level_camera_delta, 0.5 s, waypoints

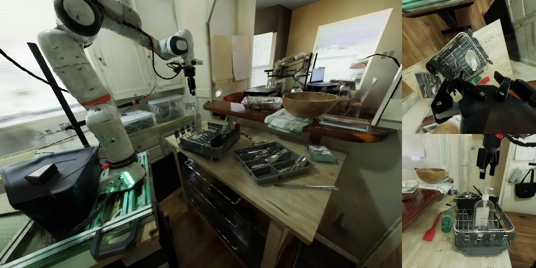R -71 137 908, 0 100 0, -23 0 97, 85. Camera 505, -4 43 90, 99 10 0

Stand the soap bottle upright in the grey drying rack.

done
